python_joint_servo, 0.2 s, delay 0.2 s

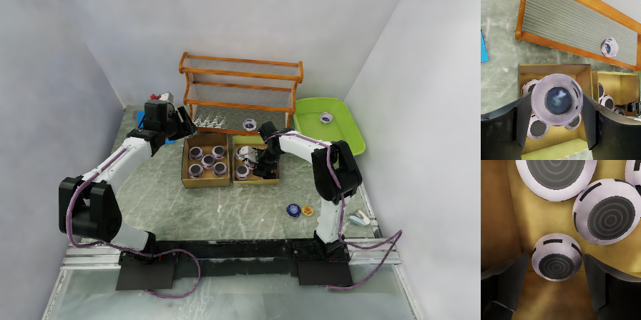R joints 25 113 76 -46 -17 -63, 328 -129 25, 0 32 -95, 100 -1 0, 75. L joints -12 88 65 -12 6 -27, 425 189 189, 79 -26 -55, 0 -91 42, 64. Camera -129 6 854, 53 -3 -85, -2 -100 2
right.servo_j([0.438, 1.972, 1.328, -0.797, -0.304, -1.101])
right.gripper.move(0.075)
left.servo_j([-0.202, 1.538, 1.135, -0.204, 0.097, -0.466])
left.gripper.move(0.064)

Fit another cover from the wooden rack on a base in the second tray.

right.servo_j([0.413, 1.758, 1.306, -0.806, -0.382, -1.057])
right.gripper.move(0.074)
left.servo_j([-0.281, 1.516, 1.140, -0.278, 0.287, -0.925])
left.gripper.move(0.050)
